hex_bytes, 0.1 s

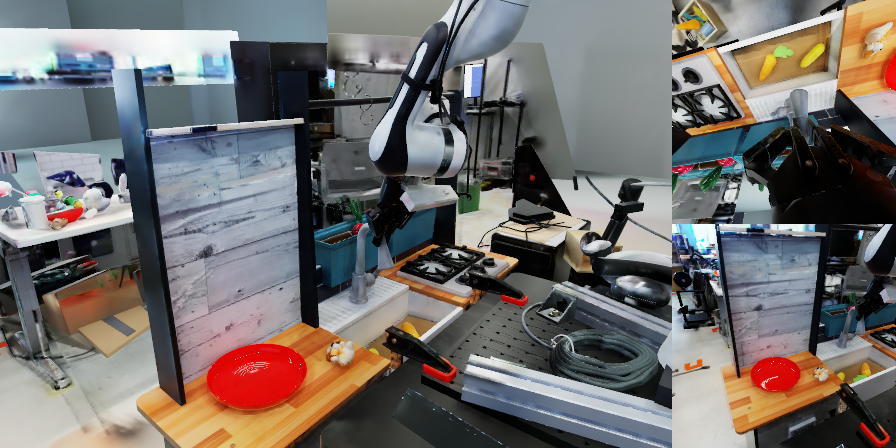R 105 343 964, -22 94 26, -80 -3 -60, 21. Camera 635, 0 30 95, 100 0 0

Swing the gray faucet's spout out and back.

7FF81680081C800851FFF
